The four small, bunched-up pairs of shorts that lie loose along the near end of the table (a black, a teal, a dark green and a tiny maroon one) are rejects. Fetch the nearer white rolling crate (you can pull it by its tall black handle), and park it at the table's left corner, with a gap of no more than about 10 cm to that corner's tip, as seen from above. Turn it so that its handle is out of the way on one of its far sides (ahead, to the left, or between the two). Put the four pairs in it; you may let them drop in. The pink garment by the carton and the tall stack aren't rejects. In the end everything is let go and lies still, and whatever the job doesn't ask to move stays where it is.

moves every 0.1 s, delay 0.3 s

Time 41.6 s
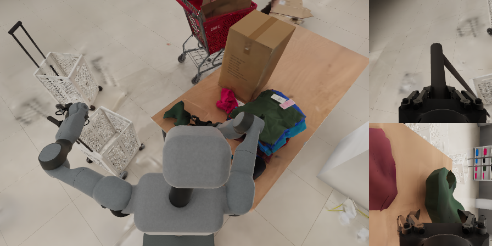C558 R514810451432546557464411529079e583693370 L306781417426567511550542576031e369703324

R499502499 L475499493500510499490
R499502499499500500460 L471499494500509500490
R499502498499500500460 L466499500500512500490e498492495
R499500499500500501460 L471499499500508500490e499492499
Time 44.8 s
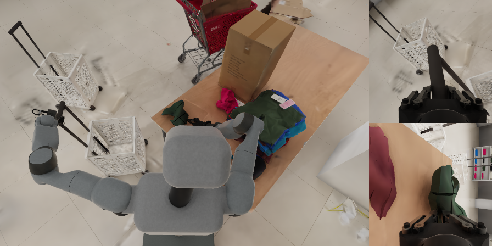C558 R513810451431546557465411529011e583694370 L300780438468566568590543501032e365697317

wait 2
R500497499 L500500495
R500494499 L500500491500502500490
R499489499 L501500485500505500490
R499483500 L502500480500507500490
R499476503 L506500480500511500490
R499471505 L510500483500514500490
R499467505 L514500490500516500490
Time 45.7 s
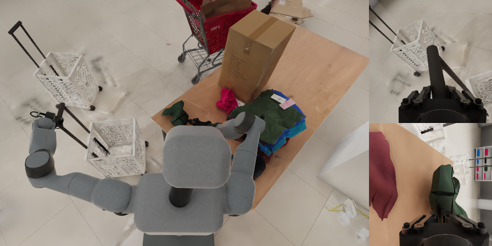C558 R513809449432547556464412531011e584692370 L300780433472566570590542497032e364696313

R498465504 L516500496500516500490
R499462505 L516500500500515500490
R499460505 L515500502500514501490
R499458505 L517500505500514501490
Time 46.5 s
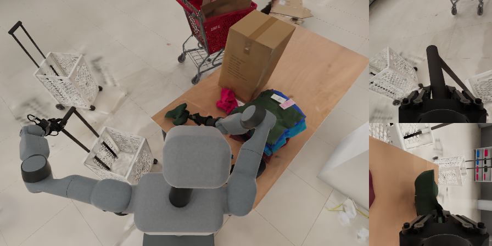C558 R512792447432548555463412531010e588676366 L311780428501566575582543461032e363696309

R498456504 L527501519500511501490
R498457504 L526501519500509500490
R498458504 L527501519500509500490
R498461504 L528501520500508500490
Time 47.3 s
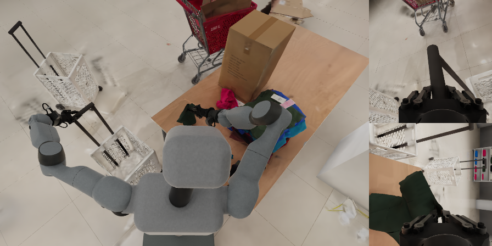C558 R512766445432548555463412531010e592656357 L334780443528566570563543435032e370700327

R498486505 L529501521500503499490
R499490504 L528501520500503500490
R499491504 L525501518
R499491505 L520501514
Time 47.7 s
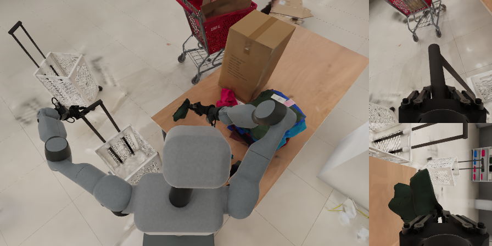C558 R512759445432548556463412531010e593651354 L345780451532566568558543431031e373702333

R498490505 L517501511500502500490
R498492504 L514501510
R498494503 L513501509
R499497502 L511501507
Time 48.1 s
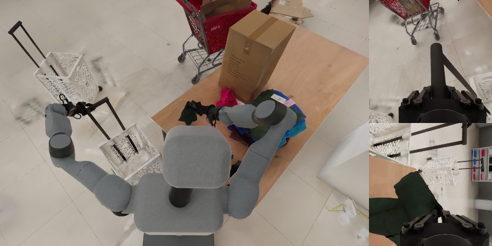C558 R512759445432548556464412531010e593651354 L353780457534566567556543430031e375702336

R500498501 L508501505
L508501505
L508501505
L508502505
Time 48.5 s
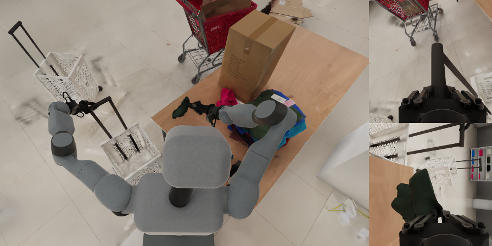C558 R511757446432546556464411530010e593651353 L357780460534566567556543429030e377702338

L507502504
L507501504
L507501504
L506502503
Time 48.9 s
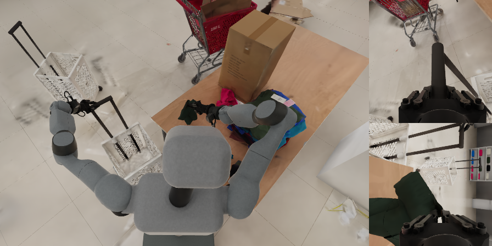C558 R511757446432546556465411530010e593651353 L358780462534566567556543429030e377702339

L505502503
L504501502
L504501501
L503502501
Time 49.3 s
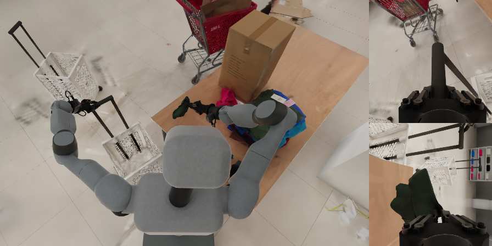C558 R511757446432546557465411529010e593651353 L360780462534566567555543429030e377702339

L503502501
L502501501
L502501500
L502501500
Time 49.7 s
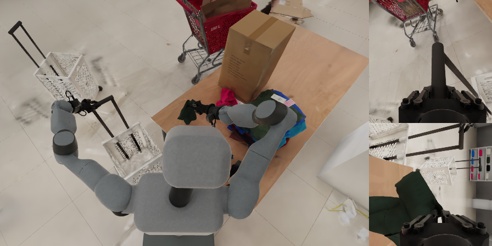C558 R511757446432546557465411530010e593651353 L360780463534566567555543429030e378702339

hold
hold
hold
hold
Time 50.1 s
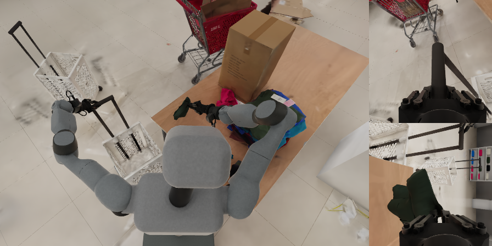C558 R511757446432546556465411530010e593651353 L360780463534566567555543429030e378702340

hold
hold
hold
hold
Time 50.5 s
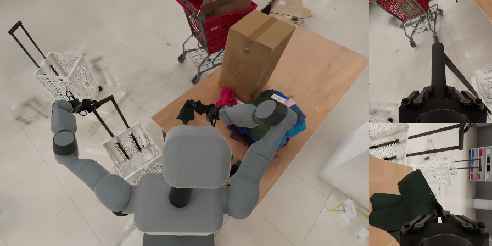C558 R511757446432546556465411530010e593651353 L360780463534566567555543429030e378702340

hold
hold
hold
hold
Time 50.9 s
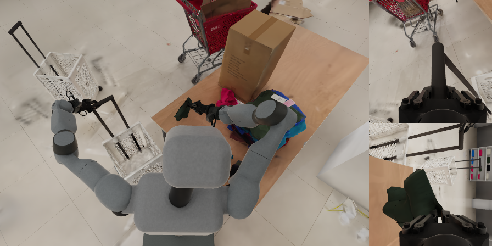C558 R511757446432546556465411530010e593651353 L360780463534566567555543429030e378702340

hold
hold
hold
hold
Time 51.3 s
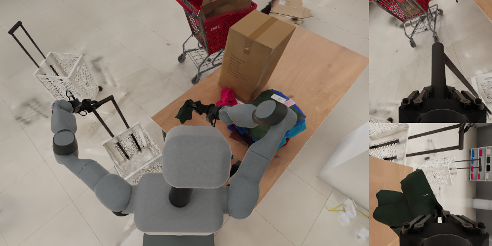C558 R511757446432546556465411530010e593651353 L360780463534566567555543429030e378702340

hold
hold
hold
hold
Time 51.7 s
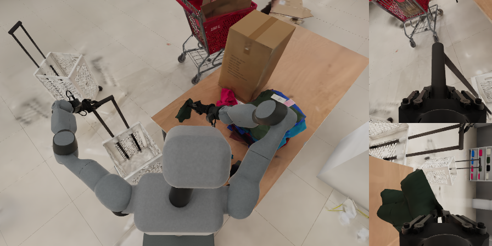C558 R511757446432546556465411530010e593651353 L360780463534566567555543429030e378702340

hold
hold
hold
hold
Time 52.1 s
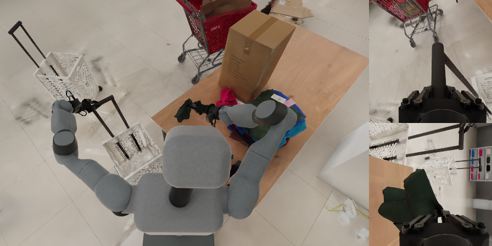C558 R511757446432546556465411530010e593651353 L360780463534566567555543429030e378702340

hold
hold
hold
hold
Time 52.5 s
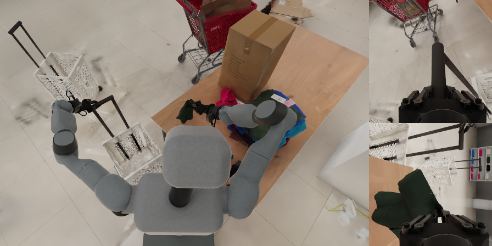C558 R511757446432546556465411530010e593651353 L360780463534566567555543429030e378702340

hold
hold
hold
hold
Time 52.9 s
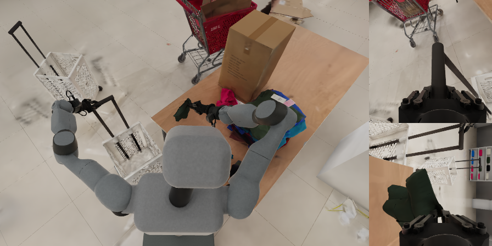C558 R511757446432546556465411530010e593651353 L360780463534566567555543429030e378702340

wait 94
R495500501e498501501
R483500503498501503491e496505506
R465500505496502507491e492512512
R449501505494503510491e487519518
R434503502491503513491e484525521
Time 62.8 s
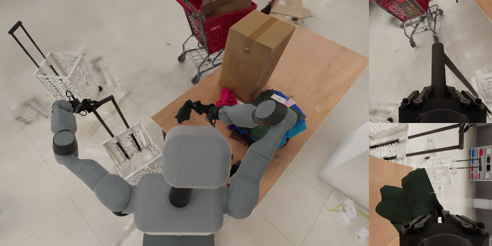C558 R510757446432546557466411530009e593652354 L360780463534566567555543429030e378702340

R422504497489504515492e481532524
R414504493485505518492e478537525
R408504485481505520492e476542524
R407503480478505521492e475547522
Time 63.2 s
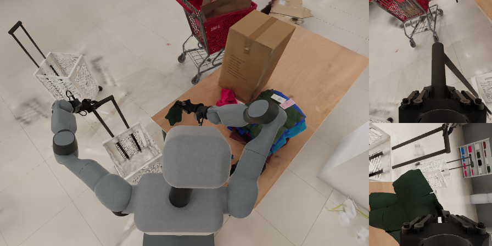C558 R489757449429541557482411542009e588660361 L360780463534566567555543429030e378702340

R408500472475504523492e475550519
R412497469472504523492e475551515
R419495466471504522492e475551511
R427490465471503521492e476549507
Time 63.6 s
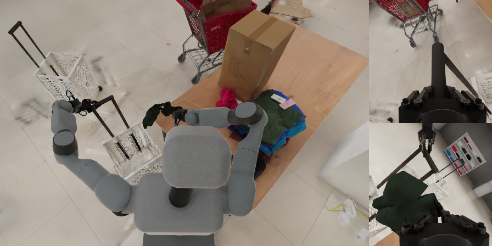C558 R455758443423536553511426566009e579676369 L360780463534566567555543429030e378702340

R436488466472502520492e478545504
R447484472475502518492e481540501
R458485476478501515492e484534499
R470487482484500512492e488525498
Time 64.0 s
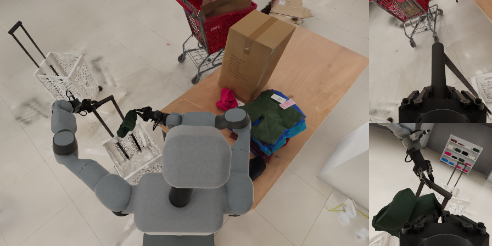C558 R425755431416532544533466588009e570695373 L360780463534566567555543429030e378702340

R482492490491500507492e492515499
R492496496496500503492e496506499
R497498498
R498499499
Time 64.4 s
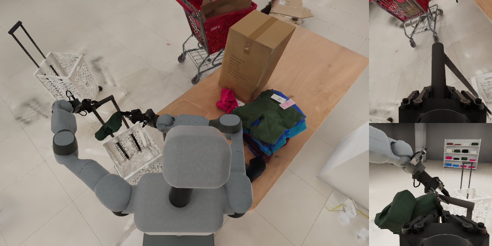C558 R410749423411527537538498592009e565707373 L360780463534566567555543429030e378702340

R498499499
R499498499
R498498499
R499498499
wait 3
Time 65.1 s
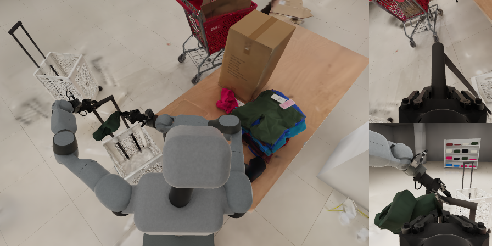C558 R409749422411526537538500592009e564708373 L360780463534566567555543429030e378702340

hold
R503502505 L500501500500500500533
R506505510 L500501500500500500533
R512509522 L500500500500500500529
R515513528 L498497501500500500511
R518515531 L498497501
R518515530 L498497502
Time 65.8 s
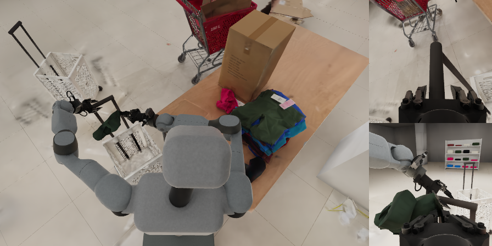C558 R410749424410526535537501593009e564709373 L361781463535566566555543428056e378702340

R515512525 L495490494
R513510522e502509498 L491483486
R508507514e501509498 L488478478
R507505510 L493476476
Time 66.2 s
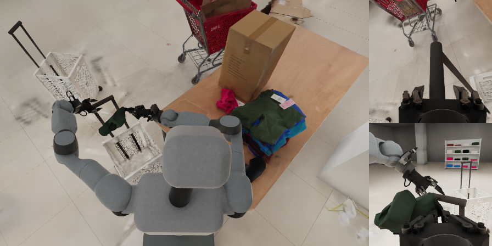C558 R415753434410526536537501593009e565710372 L361780462535566566555543428062e377701339

R504503506 L497479481
R503502504 L500479481500501499516
R502501503 L502478479500501500516
R501501501 L501478481500500500511
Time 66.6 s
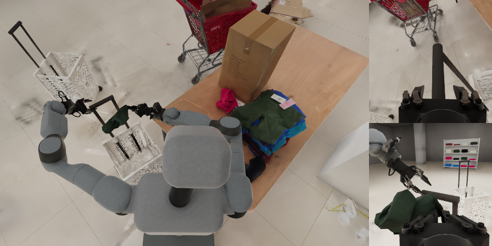C558 R418756439410526536538501593009e566712372 L356771454534566567556543429062e370696328

L504488490
R501500502500500499540 L504490492500501500512
R501500502500500499540 L501490489499501500512
R501499501500500500540e502507498 L499489489500500500508
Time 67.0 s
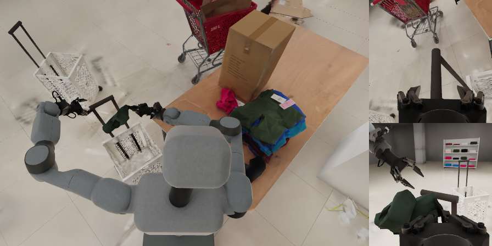C558 R418756439411526536538501593009e566713372 L356762447534566567556543429077e366692318

R500501500500500500540e502508498 L500490493
R501502500499500500540 L501492495
R501501500500500500529 L501494495
R501500500501500500513 L500495495
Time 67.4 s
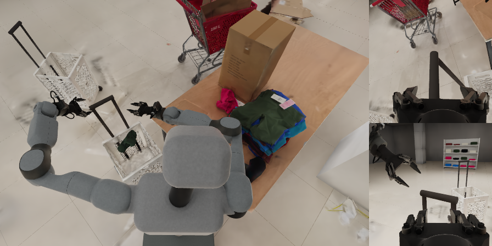C558 R418755439411526536538500593054e566713372 L356759443534566567555543429088e364691313

L500495496
L500496497
L500496496
L499496496
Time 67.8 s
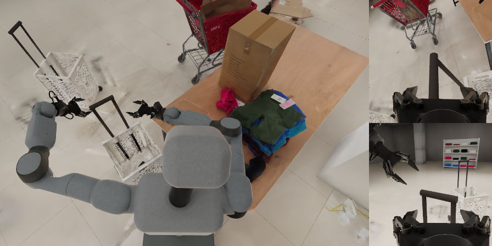C558 R418756440411526536538500593089e566714372 L356756442534566567555543429088e363691310

L499497498
hold
hold
hold
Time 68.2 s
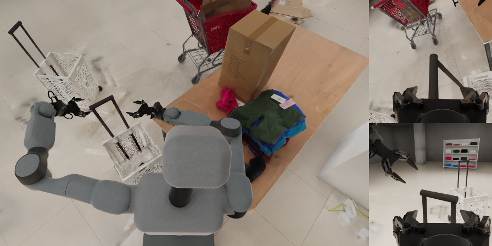C558 R418756439410526536538500593089e566714371 L357755441534566567555543429088e363691309

R503501501e502499500
R514504502501499498500e510499499
R529509502502498495500e522498496
R546513505503497493500e533498493
R560516505503496492500e543497489
R575520505503497489500e551495484
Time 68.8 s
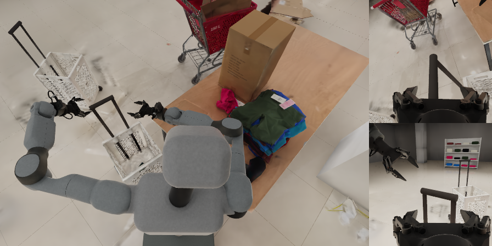C558 R422757439411528535536499593089e570714371 L357755440535566567555543429088e363691309

R588524501503497487500e558494478
R600526496502496486500e563492471
R612530491501497484500e565491463
R620530486500498482500e565489456
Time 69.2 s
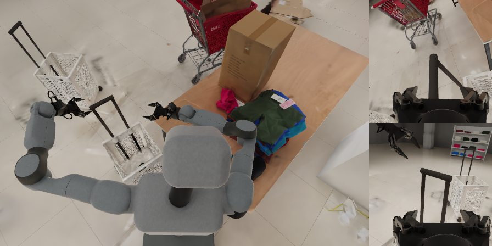C558 R446766438413539530528489595089e587713366 L356755440535566567555543429088e363691309

R625529477499499481500e563487448
R631527470498500480500e560485441
R633525461496501479500e554484435
R632521454494503479500e547483430
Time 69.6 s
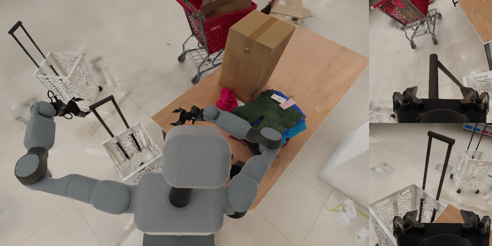C558 R490779432424560525518482597089e611709351 L356755440535566567555543429088e363691309

R627516446493505480500e540482427
R620511441493506481500e532482426
R611506436492507482500e524482427
R601501435491508483500e516483430
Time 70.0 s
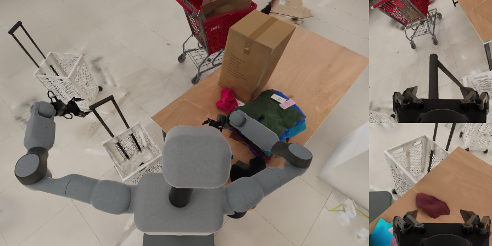C558 R542790414446582519512485598089e631703326 L356755440535566567555543429088e363691309

R588498436492508485500e510485436
R574495441493508487500e504486442
R560495445493508489500e501488451
R546494455494506491500e498491460
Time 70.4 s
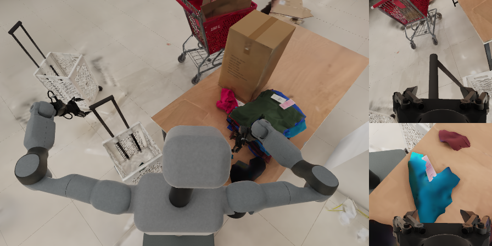C558 R585794388471595512517493598089e641697299 L356755440535566567555543429088e363691309

R532495466495505494500e498494471
R517496480498503497500e498496483
R506499491e499498492
R501500497
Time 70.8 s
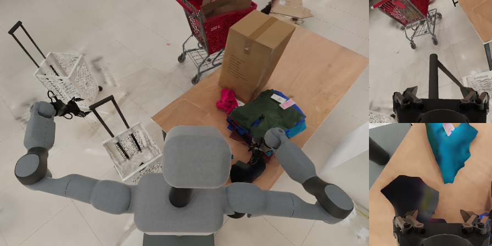C558 R608792368487599505525499597089e641692281 L356755440535566567555543429088e363691309

hold
hold
hold
L506500503e501500502
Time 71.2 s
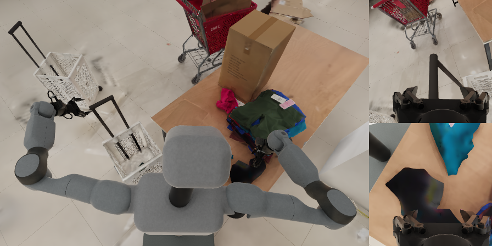C558 R611791365489599504527499596089e641692277 L356755440535566567555543429088e363691309

L521499514501501498500e502499508
L546498528503502496500e505499517
L572501537503503494500e508499525
L593505540502504493500e511500531
L611511538500504492500e514501537
L627517530499504490500e518502540
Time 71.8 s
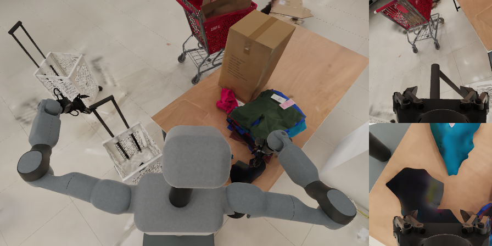C558 R611791365489599504527499596089e641692277 L364754446536563568557543430088e364691312

L639525517497504490500e522505542
L644536499493504492500e526508544
L647542481490505493500e530510544
L646546462488505494500e533513543
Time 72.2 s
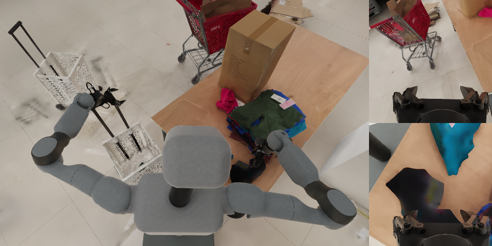C558 R611791365489599504527499596089e641692277 L413757465546556569561537430088e371691329

L638550442486505497500e536516540
L627550424485507500500e537517536
L614546411485508502500e538518532
L597541403486509504500e538519528
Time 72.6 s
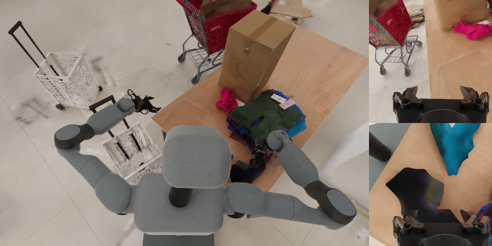C558 R611791365489599504527499596089e641692277 L470774457553561559561520424088e383696346

L580535400488510505500e537518523
L564527403489510506500e534517519
L548522411491510506500e531515515
L535514427494509505500e525513511
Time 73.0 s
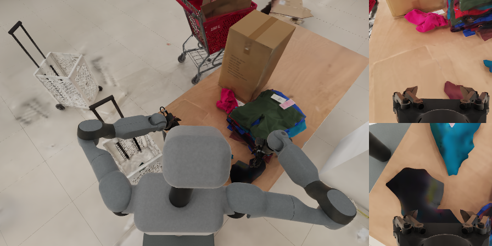C558 R611791365489599504527499596089e641692277 L514792423555573540553507416088e398703359

L522510444495507504500e519510507
L513505466497505502500e511506504
L505502486e504503501
L502501495
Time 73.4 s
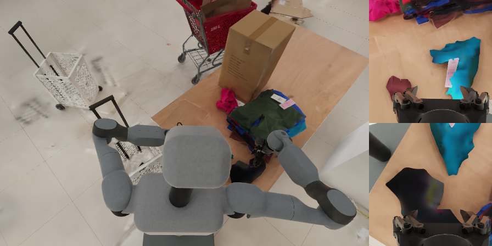C558 R611791365489599504527499596089e641692277 L530799393552581527543502410088e409708365

L501501497
L501500498
L501500498
L501500498
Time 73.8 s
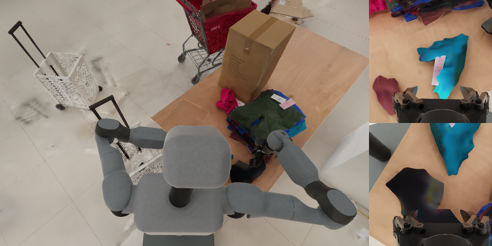C558 R611791365489599504527499596089e641692277 L533801385552583523539500408088e412709366

L501500498
L501501498
hold
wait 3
R502508504 L502508499
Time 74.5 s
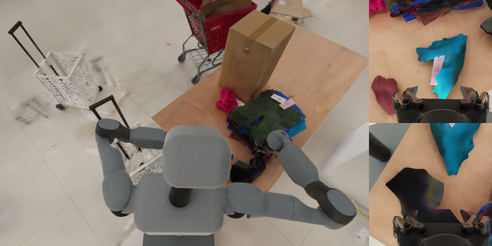C558 R611791365489599504527499596089e641692277 L534801385552583522539500408088e412710366

R504515507 L504516497
R503526508 L506526498e518496508
R502532509 L509531500e524493511
R498533504 L508529505
R495530501 L508525507
R494526499 L509520507e519501505
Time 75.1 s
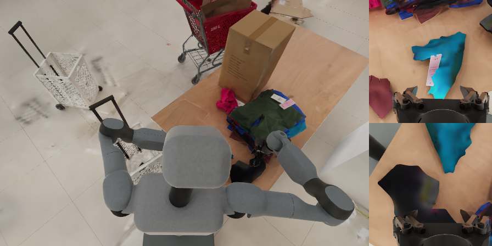C558 R613798368489599505527498596089e641692281 L537808383553582522539500408088e417710368

R495522499 L508518506e519499506
R496516499 L504513506
R497512499 L502510505
R497507500499500500460 L501506502500499500460
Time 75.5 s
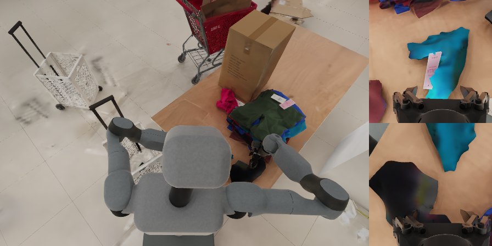C558 R613808369489599504527499596089e642693286 L541816385552582522539500408088e424711370

R498503500499500500460 L500503501500500500460
R498501500500500501460 L499501501500500500460
R499500500500500500460 L499501501500500500460
R499501499500500500460 L499501501500500500460
